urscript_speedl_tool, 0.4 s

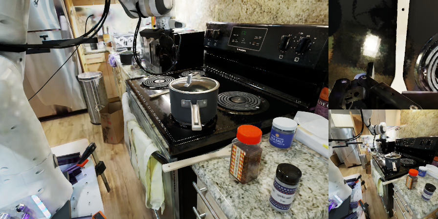R 1 231 897, -1 100 -1, -59 0 81, 88. Camera 362, -3 45 89, 100 6 0

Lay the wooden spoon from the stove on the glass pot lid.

speedl(in_tool([-0.028, 0.010, 0.027, 0.00, 0.00, -0.01]), a=5)
rq_move(0)
